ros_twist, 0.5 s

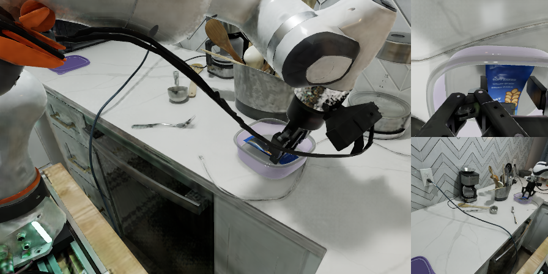R 483 -358 32, -1 28 -96, -100 1 1, 52. Camera 33 -603 430, 54 61 -58, 74 -67 -2

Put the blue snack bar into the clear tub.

twist: {linear: {x: 0.000, y: 0.001, z: -0.002}, angular: {x: -0.01, y: -0.02, z: 0.00}}
gripper: {position: 0.012}
